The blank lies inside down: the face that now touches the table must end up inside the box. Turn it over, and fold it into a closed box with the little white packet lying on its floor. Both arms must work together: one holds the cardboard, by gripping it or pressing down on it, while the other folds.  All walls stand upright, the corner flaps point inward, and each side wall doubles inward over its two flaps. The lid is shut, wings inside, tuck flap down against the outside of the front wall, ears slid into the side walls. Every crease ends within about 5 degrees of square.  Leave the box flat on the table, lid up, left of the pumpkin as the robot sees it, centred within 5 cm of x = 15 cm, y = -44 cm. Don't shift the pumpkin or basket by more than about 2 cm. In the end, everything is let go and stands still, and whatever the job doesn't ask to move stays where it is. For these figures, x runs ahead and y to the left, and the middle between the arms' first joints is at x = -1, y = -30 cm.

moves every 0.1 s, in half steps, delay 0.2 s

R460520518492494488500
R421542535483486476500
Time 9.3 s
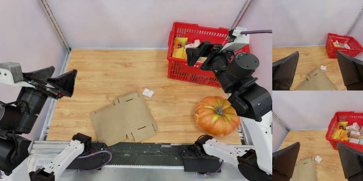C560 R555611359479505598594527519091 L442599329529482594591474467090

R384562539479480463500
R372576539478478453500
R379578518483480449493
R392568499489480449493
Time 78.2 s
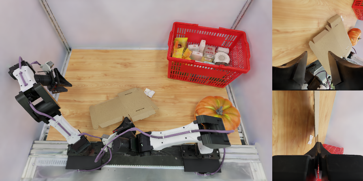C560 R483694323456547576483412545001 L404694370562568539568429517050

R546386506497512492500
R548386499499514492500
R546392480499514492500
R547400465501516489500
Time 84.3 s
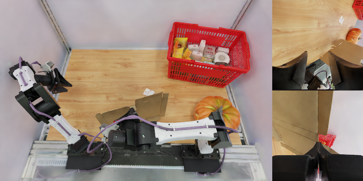C560 R491673326470552580480414548001 L404694370562569539568429517050

R490490577493500511500
R488494578492500507500
R488498570492500507500
R484506573489502506500
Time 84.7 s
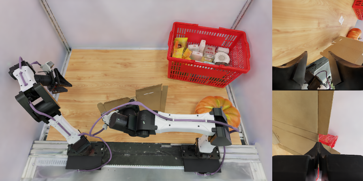C560 R491674340472553580484415551001 L404694370562569539568429517050

R479514575489502504500
R475514570489502504500
R476522572487506504500
R475526570485510505500
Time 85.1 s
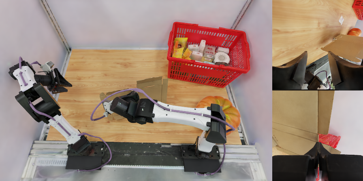C560 R492677352477557579486418556001 L404694370562569539568429517050

R474528561483512506500
R479540558478520510500
R485550549473528513500
R488556538469534521500
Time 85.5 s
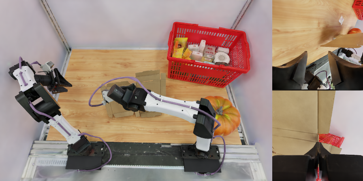C560 R490682365484561577489421560001 L404694370562569539568429517050

R493560528468538524500
R499556515469542527500
R498548507470544531500
R499544503474546534500
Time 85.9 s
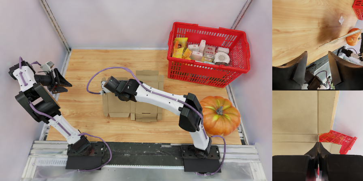C560 R488691372492570571505429570001 L404694370562569539568429517050

R498542501474546536500
R499542498476548536500
R499542498476548536500
R497540497478548535500
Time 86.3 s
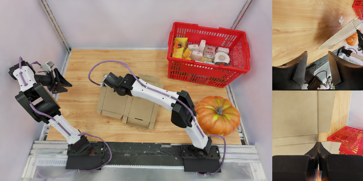C560 R489698374497576565529439574001 L404694370562569539568429517050

R496538495478548535500
R494536494479548537500
R492534494479546539500
R492534494480546541500
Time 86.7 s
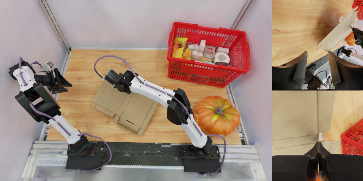C560 R489705376500581558552450570001 L404694370562569539568429517050

R488532496481546542500
R485538499482546542500
R481544500482546542500
R477550501484546541500
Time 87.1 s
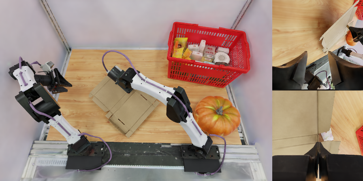C560 R490709376498585552572465560001 L404694370562569539568429517050

R474550505489546542500
R468554511494546544500
R465552516496544544500
R465532516500534538500
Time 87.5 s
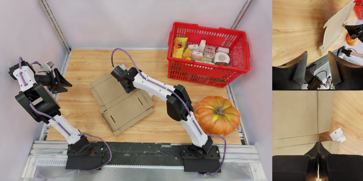C560 R489717377495587548587480545001 L404694370562569539568429517050

R461518522505526532500
R462514524505520526500
R465514522505516521500
R471520520504514518500
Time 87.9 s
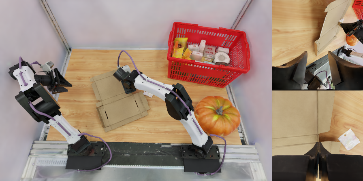C560 R486721379491586550594491533001 L404694370562569539568429517050

R475518519503514514500
R477514518503512514500
R479512518504512511500
R479506520504512513500
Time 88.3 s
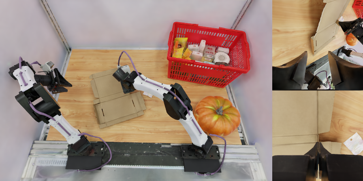C560 R484725381490586551596494528001 L404694370562569539568429517050

R480500522506510513500
R481494519506508511500
R485492518505508509500
R486492515505506509500
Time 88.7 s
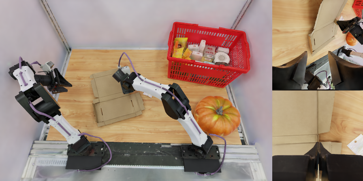C560 R483727382489585551596496526001 L404694370562569539568429517050

R488488515505506509500
R488488515505506509500
R489488512504506507500
R491490511504506505500
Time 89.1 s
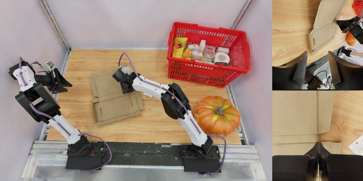C560 R482728382489585552597497525001 L404694370562569539568429517050

R492490509504504505500
R496494506
hold
hold
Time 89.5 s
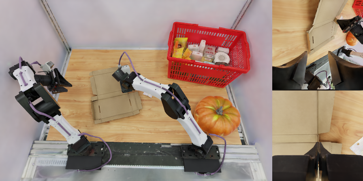C560 R481727384488584553597500523001 L404694370562569539568429517050

hold
hold
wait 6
R503502497 L533534504496510518495
R501504497 L565570505489520535495
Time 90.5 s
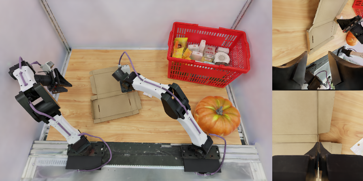C560 R481727384488583554597500523001 L404694370562569539568429517050

R502504499 L590606503488524553491
R500506500 L597616512496524565494
R500508500 L576630512511514570490
R500508500 L557642519522506571494
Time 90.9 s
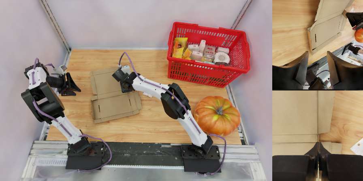C560 R481727384488583554597500523001 L420709366556580522580441512041

R500506500 L521600531522498554495
R500506500 L493550547524492538500
R500506500 L471504563525488523500
R499506498 L470494556524490515500
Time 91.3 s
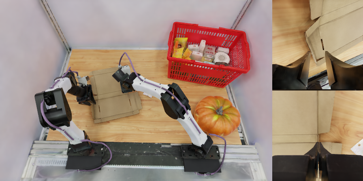C560 R481728384488583554597500523001 L431727360538591517592461505035

R499506498 L481492536516494509500
R499506498 L486490526511494507500
R499506498 L489490518508496506500
R499506498 L493490511506498504500
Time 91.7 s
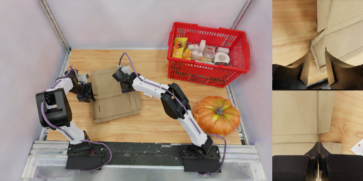C560 R481728384488583554597500523001 L428728366532591525594466504035

R499506498 L496492506
R499504498 L499494503
R499504498
R499504498
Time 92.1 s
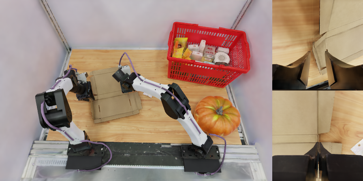C560 R481728384488583554597500523001 L427727368530591528594467505035

R499504498
R499504498 L501508510498500501500
R499504498 L501516521496498501500
R499504498 L500524532495498504500
R499504498 L498534539495496504500
R501504497 L501530527495498504500
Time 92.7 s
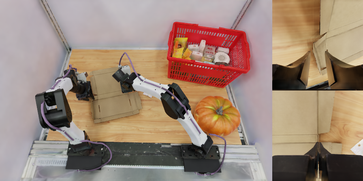C560 R481728384488583554597500523001 L427727369529591528595468506035

L506520517
R499504498 L515510512
R501504497 L521506512
R501504497 L527508510
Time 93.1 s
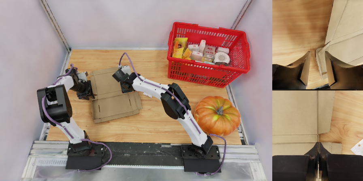C560 R481728384488583554597500522001 L426730372527592527595470508035

R501504497 L528506509
L525500506502500499495
L523494501504500501495
R501504497 L521490499507498502487
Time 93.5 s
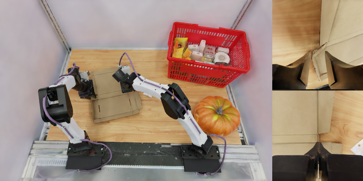C560 R481728384488583554597500522001 L429730372527592527595470508034

L521486495509498501490
R501504497 L523492492509498501481
R501504497 L523498492508498499488
R501504497 L518506492504500501483
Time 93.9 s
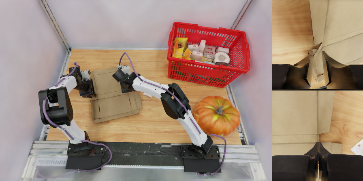C560 R481728384488583554597500522001 L431727373526591532595470508018

L515508493502500499491
L511508496
R501504497 L507510496
R501504497 L507510496
